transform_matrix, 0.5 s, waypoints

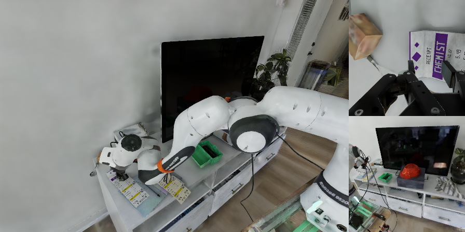R 615 -571 32, 20 -45 -87, -31 81 -49, 43. Camera 644 51 731, -42 -74 -53, -89 46 5
matrix: -0.931 -0.307 0.195 0.615 -0.364 0.813 -0.455 -0.571 -0.019 -0.494 -0.869 0.032; gripper: 0.043

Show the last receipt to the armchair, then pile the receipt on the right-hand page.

matrix: -0.929 -0.313 0.196 0.620 -0.369 0.802 -0.470 -0.582 -0.010 -0.509 -0.861 0.046
